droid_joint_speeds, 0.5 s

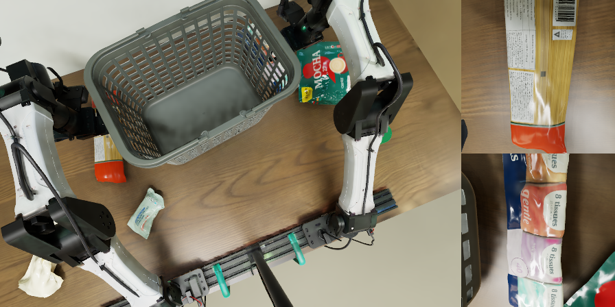R joints -10 143 141 -80 -15 -18, 513 -296 129, 19 22 -96, 18 -97 -19, 104. L joints 5 135 130 -79 0 18, 478 292 127, 9 2 -100, -21 -98 -3, 105. Camera 157 25 776, 19 -9 -98, -36 -93 1

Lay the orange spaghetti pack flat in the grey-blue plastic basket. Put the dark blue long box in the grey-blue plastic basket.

[0.06, 0.08, -0.29, 0.35, -0.01, 0.06, 0.00, 0.00, 0.08, -0.32, 0.40, -0.01, -0.01, 0.00]
